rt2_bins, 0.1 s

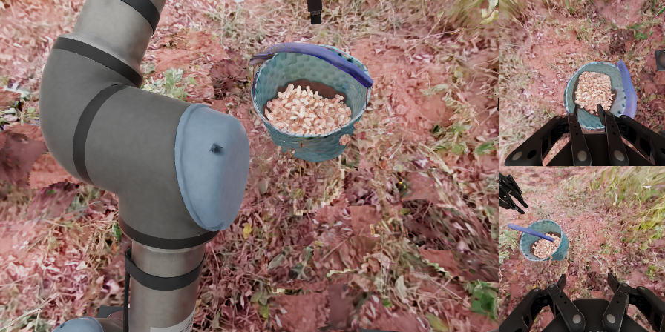R 373 -360 485, 51 2 -86, 2 -100 -1, 88. L 666 -79 423, -3 -20 -98, -100 5 3, 43. Camera 75 6 813, 47 6 -88, 8 -100 -3

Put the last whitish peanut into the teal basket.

1 128 128 128 128 128 128 0 128 128 128 128 128 128 129
